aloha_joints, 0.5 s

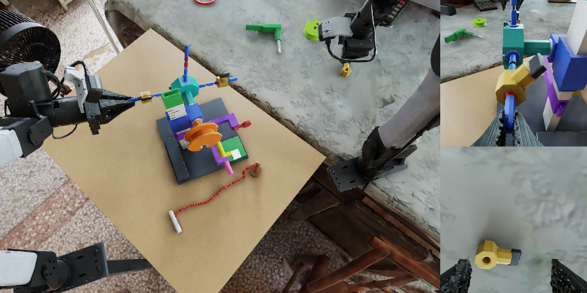R joints -14 98 70 -55 -2 -85, 321 -474 80, 12 1 -99, 93 -34 11, 60. L joints -23 90 49 6 60 32, 287 120 180, 3 -96 -28, -100 -3 0, 8. Camera -83 15 709, 36 -10 -93, -32 -95 -2
[-0.395, 1.576, 0.854, 0.111, 1.048, 0.554, 0.09, -0.252, 1.715, 1.218, -0.958, -0.039, -1.478, 0.64]

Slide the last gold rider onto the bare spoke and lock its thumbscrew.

[-0.406, 1.604, 0.842, 0.116, 1.028, 0.562, 0.05, -0.271, 1.768, 1.200, -0.999, -0.038, -1.501, 0.64]
